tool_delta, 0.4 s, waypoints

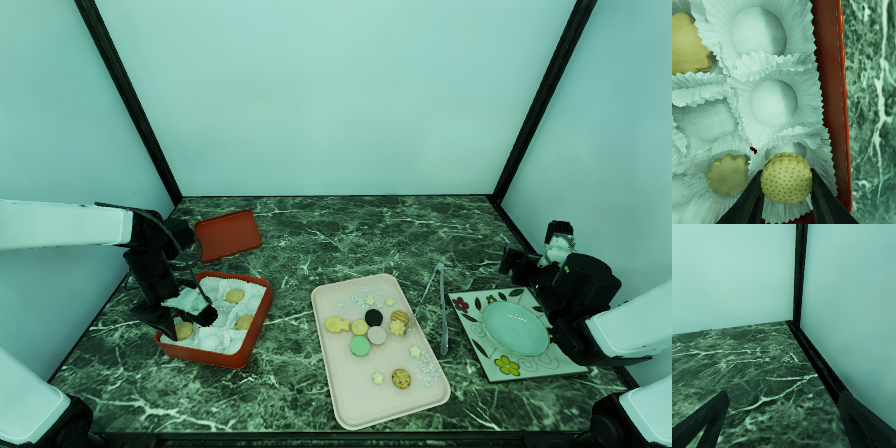R 436 457 438, 24 15 96, 97 2 -25, 94. L -327 537 298, 11 96 -25, -34 -20 -92, 40. Camera 580, 0 65 76, 100 1 0

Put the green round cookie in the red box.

R500500500500500500500 L500501499499500500514
